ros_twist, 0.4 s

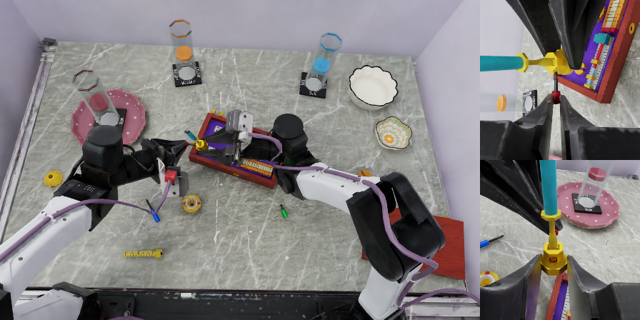R 347 61 152, 10 99 -4, 98 -9 16, 26. L 342 112 157, 45 -83 -33, -67 -7 -74, 8. Camera 11 12 851, 40 -4 -92, 1 -100 5

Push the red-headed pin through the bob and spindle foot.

right_twist: {linear: {x: 0.000, y: 0.000, z: 0.000}, angular: {x: 0.00, y: 0.00, z: 0.00}}
right_gripper: {position: 0.011}
left_twist: {linear: {x: 0.001, y: 0.000, z: 0.000}, angular: {x: -0.02, y: -0.01, z: 0.00}}
left_gripper: {position: 0.000}
